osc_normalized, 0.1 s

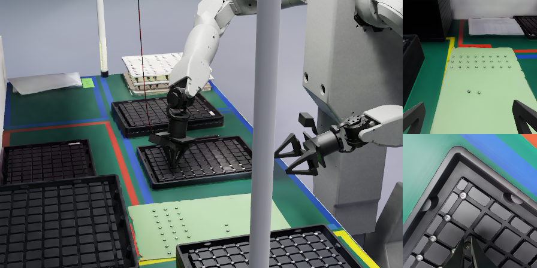R 552 -81 49, 16 12 -98, 59 -81 0, 8. L 334 270 190, 95 -2 -32, -2 -100 0, 89. Camera 916 1650 891, -23 -89 -39, -97 25 0

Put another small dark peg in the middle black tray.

[0.006, 0.001, -0.014, 0.000, 0.000, 0.000, 0.94, 0.000, 0.000, 0.000, 0.000, 0.000, 0.000, -0.98]
